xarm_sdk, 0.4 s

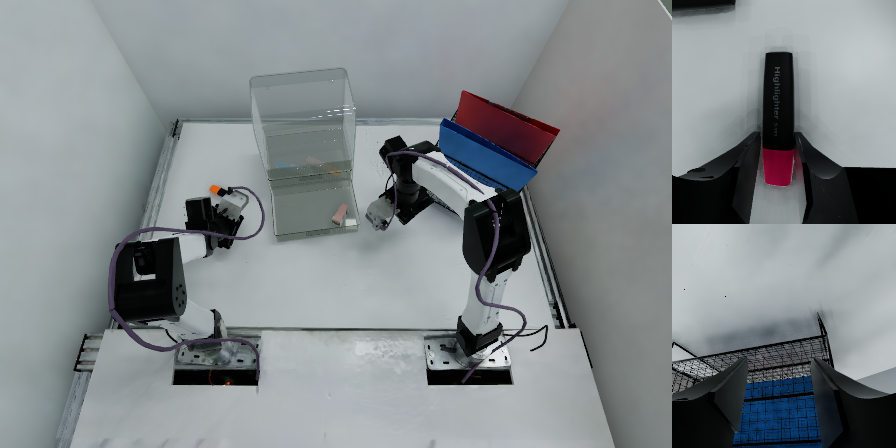R 370 -193 114, 11 -10 -99, 78 62 2, 50. L 320 326 21, 65 -14 -74, -40 -90 -19, 25. Camera -166 17 965, 48 0 -88, 0 -100 0
right.set_servo_cartesian([369.5, -193.4, 113.7, 178.9, 8.4, 128.4])
right.set_gripper_position(472)
left.set_servo_cartesian([320.1, 326.3, 21.3, -165.9, -39.8, -33.3])
left.set_gripper_position(233)

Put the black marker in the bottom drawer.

right.set_servo_cartesian([369.2, -193.6, 113.6, 179.0, 8.4, 128.4])
right.set_gripper_position(474)
left.set_servo_cartesian([321.0, 322.9, 40.9, -165.7, -40.1, -33.6])
left.set_gripper_position(110)
